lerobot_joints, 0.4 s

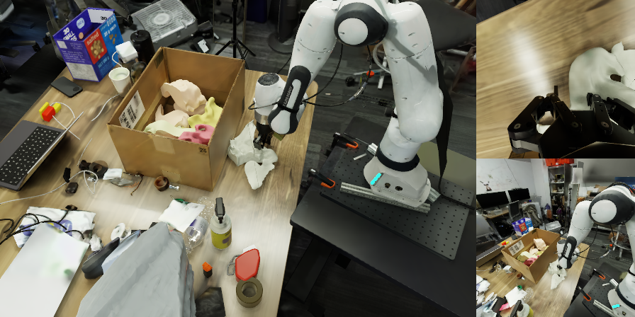R joints 14 29 -3 -142 -1 170 11, 444 82 22, -1 -1 -100, 0 100 -1, 50. Camera -11 924 1141, 35 -51 -78, -82 -57 0
{"j1.pos": 13.9, "j2.pos": 29.3, "j3.pos": -3.5, "j4.pos": -141.8, "j5.pos": -0.6, "j6.pos": 170.1, "j7.pos": 10.7, "grip.pos": 57}

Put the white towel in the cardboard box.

{"j1.pos": 13.1, "j2.pos": 30.6, "j3.pos": -2.8, "j4.pos": -141.2, "j5.pos": 0.8, "j6.pos": 171.3, "j7.pos": 9.9, "grip.pos": 0}
